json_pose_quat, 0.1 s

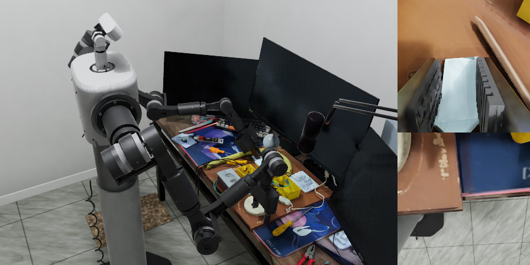R 471 -416 97, -2 0 -100, 2 -100 0, 80. L 675 -19 40, 43 -41 -80, -69 -72 0, 20. Camera -205 -1456 1307, 31 77 -56, 93 -37 0
{"right": {"position": [0.471, -0.416, 0.097], "rotation": [0.001, -1.000, -0.008, 0.012], "gripper": 0.080}, "left": {"position": [0.675, -0.019, 0.040], "rotation": [0.116, 0.882, -0.354, 0.290], "gripper": 0.020}}

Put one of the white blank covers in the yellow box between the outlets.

{"right": {"position": [0.472, -0.416, 0.097]}, "left": {"position": [0.673, -0.017, 0.047], "rotation": [0.115, 0.882, -0.354, 0.289], "gripper": 0.014}}
